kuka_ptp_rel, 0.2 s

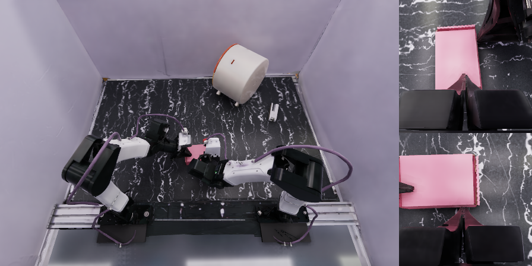R joints 70 100 47 -12 46 56, 213 -27 26, 78 3 -62, 5 -100 2, 0. L joints -25 94 38 4 53 45, 244 62 45, 1 -88 -47, -100 -1 0, 0. Camera -127 16 856, 51 0 -86, -1 -100 0

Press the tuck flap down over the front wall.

R: PTP_REL {A1 0.00, A2 -0.07, A3 -0.08, A4 -0.04, A5 0.00, A6 0.07}
